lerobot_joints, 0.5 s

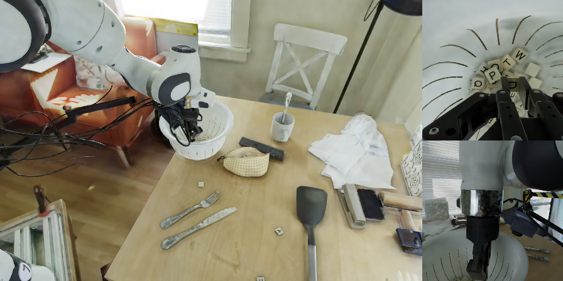R joints 23 32 0 -111 3 142 17, 572 252 81, -1 3 -100, -9 100 3, 17. Camera 328 -348 688, 35 63 -70, 87 -50 -2
{"j1.pos": 23.0, "j2.pos": 31.7, "j3.pos": 0.1, "j4.pos": -110.6, "j5.pos": 2.6, "j6.pos": 142.1, "j7.pos": 16.8, "grip.pos": 19}

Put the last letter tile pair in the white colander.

{"j1.pos": 24.5, "j2.pos": 34.4, "j3.pos": -1.1, "j4.pos": -108.2, "j5.pos": 1.0, "j6.pos": 141.8, "j7.pos": 19.7, "grip.pos": 34}
